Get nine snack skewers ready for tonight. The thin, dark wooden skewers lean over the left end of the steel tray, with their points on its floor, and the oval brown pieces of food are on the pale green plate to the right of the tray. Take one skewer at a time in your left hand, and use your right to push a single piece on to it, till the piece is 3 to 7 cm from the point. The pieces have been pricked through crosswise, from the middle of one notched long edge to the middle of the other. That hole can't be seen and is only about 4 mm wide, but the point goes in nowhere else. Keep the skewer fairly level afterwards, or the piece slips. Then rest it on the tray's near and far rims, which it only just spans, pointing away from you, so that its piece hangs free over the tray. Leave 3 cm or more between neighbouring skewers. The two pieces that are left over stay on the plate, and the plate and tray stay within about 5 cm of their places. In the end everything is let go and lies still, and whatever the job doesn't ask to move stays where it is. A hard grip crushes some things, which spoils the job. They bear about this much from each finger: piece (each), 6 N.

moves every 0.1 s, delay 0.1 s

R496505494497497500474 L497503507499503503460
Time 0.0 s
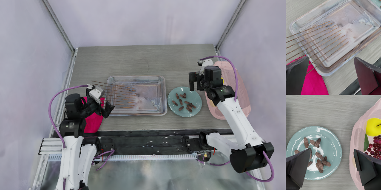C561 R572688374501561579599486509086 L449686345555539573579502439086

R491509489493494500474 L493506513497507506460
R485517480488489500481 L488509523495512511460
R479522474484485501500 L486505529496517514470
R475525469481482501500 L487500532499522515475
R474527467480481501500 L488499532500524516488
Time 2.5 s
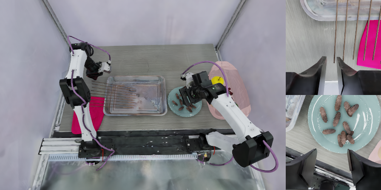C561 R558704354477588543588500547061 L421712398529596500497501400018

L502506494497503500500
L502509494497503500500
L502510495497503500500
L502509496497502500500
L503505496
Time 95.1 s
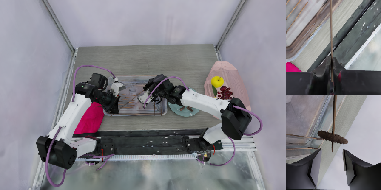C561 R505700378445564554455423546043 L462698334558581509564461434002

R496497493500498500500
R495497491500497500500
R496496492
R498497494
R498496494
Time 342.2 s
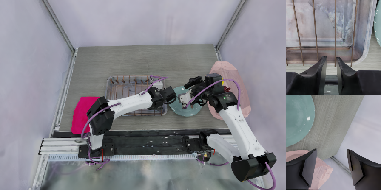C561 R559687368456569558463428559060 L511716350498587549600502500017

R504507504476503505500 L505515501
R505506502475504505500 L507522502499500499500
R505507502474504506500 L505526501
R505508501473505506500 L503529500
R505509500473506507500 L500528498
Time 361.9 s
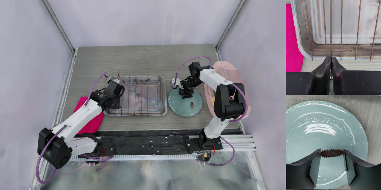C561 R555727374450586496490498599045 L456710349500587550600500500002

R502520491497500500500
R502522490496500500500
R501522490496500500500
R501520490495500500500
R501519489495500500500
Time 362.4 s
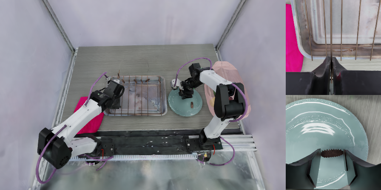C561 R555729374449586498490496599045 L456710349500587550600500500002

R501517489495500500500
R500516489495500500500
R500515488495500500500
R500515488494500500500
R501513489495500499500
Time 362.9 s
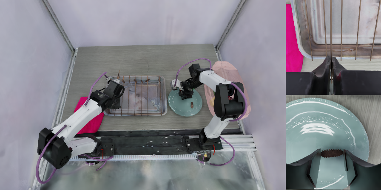C561 R555731373449586497490497599045 L456710349500587550600500500002

R500508493497500499500
R500503497
hold
hold
hold
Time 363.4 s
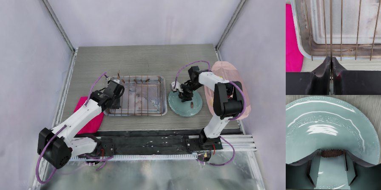C561 R555734371449586494490501599045 L456710349500587550600500500002

hold
R500499500500500500516 L501500500
R501500500500500500516 L502500500
R501499500500500500512 L515501500
R500498500 L528501501
R500493500 L540502502
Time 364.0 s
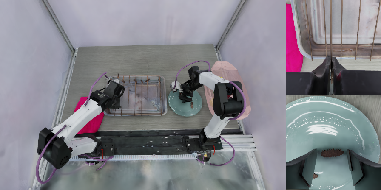C561 R555734371449586494490501599060 L457710349500587550600500500002

R501488500 L548500504
R502483501 L549497507504497499499
R501483502 L536495507504496498499
R503474506 L536496507504495498499
R506467508 L538496507504495498499
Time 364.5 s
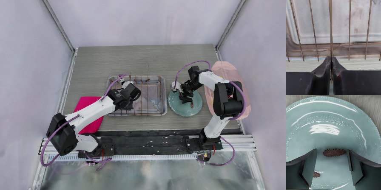C561 R556733370450586492490503599060 L473713348500588548600502496002

R509460509503500500500 L547496508505496499499
R508465507503500500500 L538497505504498499499
R511462506 L537498504503497499499
R515460505 L536497505503496499499
R519454508 L545497506504496499499
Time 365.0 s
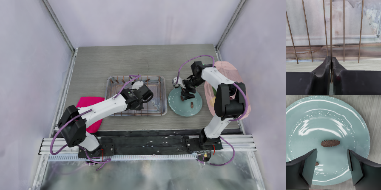C561 R558724373449586494491502600060 L486713349501586550600501497002

R516462505 L537499503503498500499
R517463502 L535501500502498501499
R518462500 L535501502502497501499
R521457504 L541501503503497501499
R522458505 L538510501502498501499
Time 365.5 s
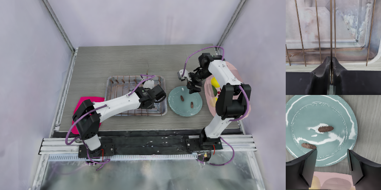C561 R564710378449586497492498600060 L502713351501585552600500498002

R520466500496498500500 L529516498
R515476496495497500500 L517515499501498502499
R509486493495497500500 L511515501501498501499
R504493491496498500500 L510513502501498500499
R502496493497498499500 L510513502
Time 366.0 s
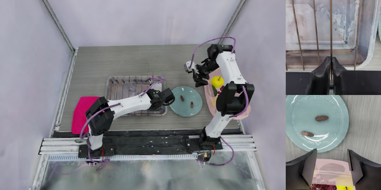C561 R569699381449586497491498600060 L510720350499586551600502499002

R502497496 L509513501
R502497497 L508514500500499499499
R503497498 L506514499
R503497499 L504516498498500500499
R502497500 L503517496
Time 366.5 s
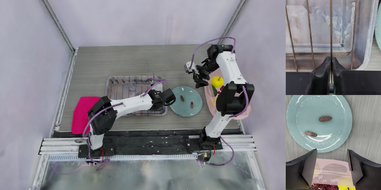C561 R569699379449586495490500600060 L512722352500586552600500500002

R502499500 L503517496496500501499
R502501500 L504517494496500501499
L504515494496500501499
L504511495497500500499
L504508495
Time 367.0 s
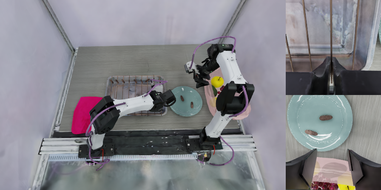C561 R570699379450586494489500599060 L512726351499587550600502499002

L504506496
L503506496
L503506496
L503506496
L502506497
L500504498
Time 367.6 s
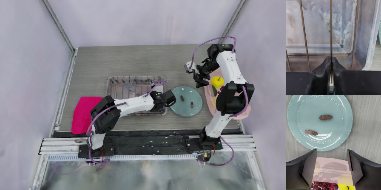C561 R570699379450586494489501599060 L513727351499587549600501500002

hold
hold
hold
L499500499500500501517
L499500499500500501517
L499500500500500501514
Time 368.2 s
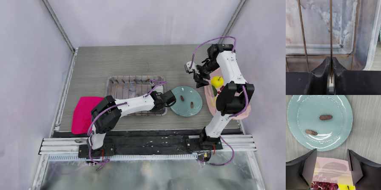C561 R570699379450586494489501599060 L513728351499588548600501500010

hold
L499494500
L499489500
L499479500
L501468501
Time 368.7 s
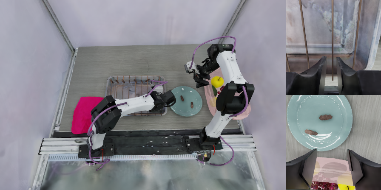C561 R570699379450586494489500599060 L512728350498588548600502500017

L500462502
L495461501
L479466499
L466465498
L464466499502501497500
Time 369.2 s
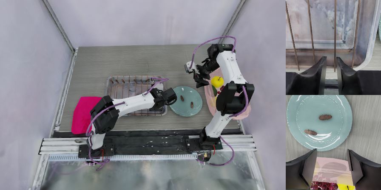C561 R570699379450586495489500599060 L511721350497588547600503500017

L455472500
L454479501
L451486499
L465486501501503498500
L468485503502503497500
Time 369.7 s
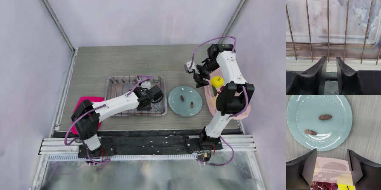C561 R570699379450586495489500599060 L493715348496589546600504503017

L468484504503504497500
L460486502502503498500
L467486502502503498500
L467485503503503497500
L465488501502504498500
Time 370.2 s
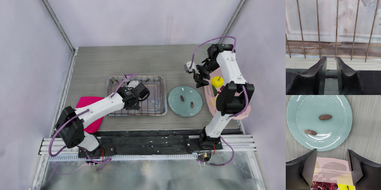C561 R570699379450586495489500599060 L479712348497589546600502503017

L457490500502504499500
L467488501502504499500
L468488501502505498500
L466489500502505499500
L456492498501505500500
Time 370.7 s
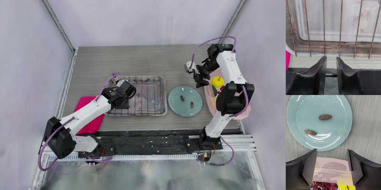C561 R570699379450586495489500599060 L465710348498588547600501503017

L465491499502505500500
L467490498502506500500
L468493497500506500500
L464495497500505500500
L467493497500505500500
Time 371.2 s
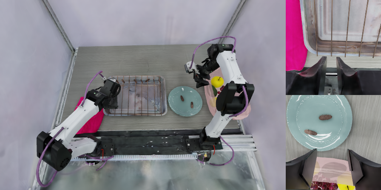C561 R570699379450586495489500599060 L450708348498588547600500505017

L479494496500507500500
L485495497500507500500
L487496497500507500500
L487496497501505500500
L488496497501505500500
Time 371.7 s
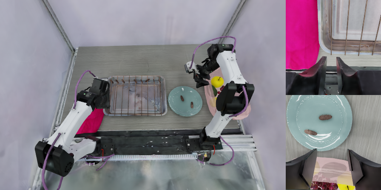C561 R570699379450586495489500599060 L441706347499589547600499504017

L490496498501505500500
L490496499501504500500
L490496499501504500500
L491496499502504500500
L494496499502504500500
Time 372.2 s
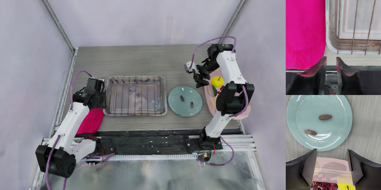C561 R570699379450586495489500599060 L437706347499589546600500503017

L497496499502504500500
L499496499502503500500
L500497499502503500500
L500496499
L499496499
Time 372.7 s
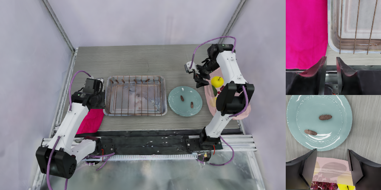C561 R570699379450586495489500599060 L436706347499589546600500502017

L500497500
hold
hold
hold
hold
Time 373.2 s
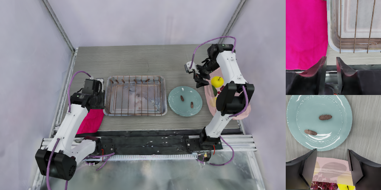C561 R570699379450586495489500599060 L436705346500588548600500499017

hold
hold
hold
hold
hold
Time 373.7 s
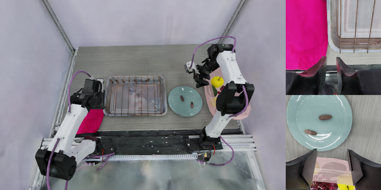C561 R570699379450586495489500599060 L436705346500588548600500499017

hold
hold
hold
hold
hold
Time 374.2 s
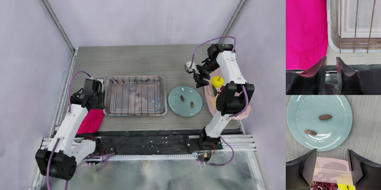C561 R570699379450586495489500599060 L436705346500588548600500499017

hold
hold
hold
hold
hold
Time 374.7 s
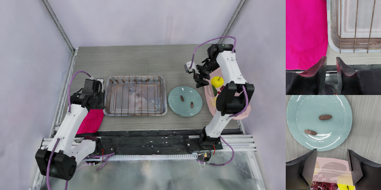C561 R570699379450586495489500599060 L436705346500588548600500499017

done
